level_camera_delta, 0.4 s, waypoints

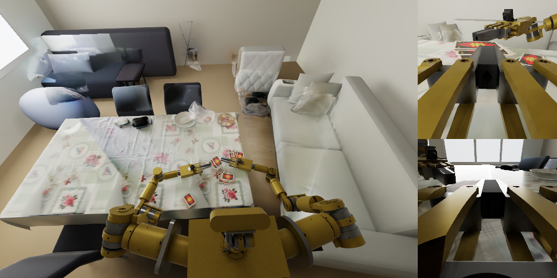R 96 1135 681, -95 7 31, 31 -1 95, 0. L -15 1137 629, 95 7 30, 30 -1 -95, 0. Camera 1201, -1 79 62, 100 1 0

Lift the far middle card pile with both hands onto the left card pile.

R503500494500500500500 L505499494500500500500
